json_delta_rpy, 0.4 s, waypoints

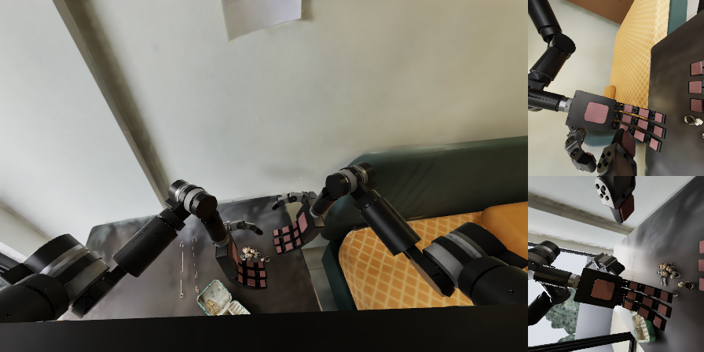R 578 -55 194, 76 52 -38, -61 37 -70, 117, tips -37 84 168, 71 208 224, 68 235 199, 66 254 167. L 485 -9 172, 75 -37 -55, 66 49 57, 117, tips -34 -91 163, 58 -217 210, 51 -241 183, 49 -259 151. Base. Camera 104 1 924, 69 -3 -73, -3 -100 1

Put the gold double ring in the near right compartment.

{"right": {"position": {"x": 7.2, "y": 5.1, "z": -1.2}, "rotation": {"roll": 0.0, "pitch": -0.5, "yaw": -0.5}, "thumb": {"thumb_x": -0.2, "thumb_y": 0.0, "thumb_z": -0.3}, "index": {"index_x": 0.7, "index_y": -0.1, "index_z": -0.2}, "middle": {"middle_x": 0.5, "middle_y": -0.4, "middle_z": -0.4}, "ring": {"ring_x": 0.5, "ring_y": 0.0, "ring_z": -0.1}}, "left": {"position": {"x": 5.1, "y": 3.0, "z": -1.9}, "rotation": {"roll": 0.0, "pitch": 0.5, "yaw": -0.6}, "thumb": {"thumb_x": 0.0, "thumb_y": 0.4, "thumb_z": 0.7}, "middle": {"middle_x": 0.1, "middle_y": 0.0, "middle_z": 0.0}, "ring": {"ring_x": 0.2, "ring_y": 0.1, "ring_z": -0.1}}, "base": {"forward": -0.2, "left": 0.0, "turn_left": 0.0}}
